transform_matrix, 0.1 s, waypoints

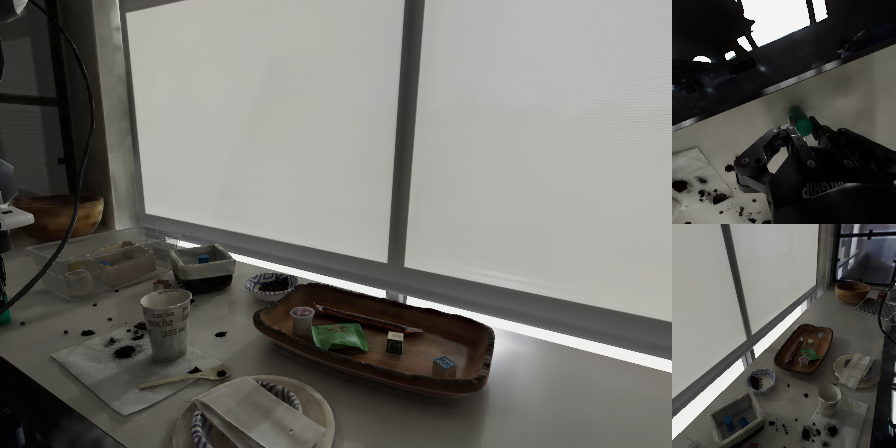R 269 531 50, 1 1 -100, 36 93 1, 29. Camera -5 -461 419, 84 49 -23, 51 -86 3
matrix: -0.932 0.361 0.014 0.269 0.361 0.933 0.006 0.531 -0.011 0.010 -1.000 0.050; gripper: 0.029

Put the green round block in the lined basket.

matrix: -0.932 0.363 0.014 0.266 0.363 0.932 0.007 0.527 -0.011 0.012 -1.000 0.096; gripper: 0.000
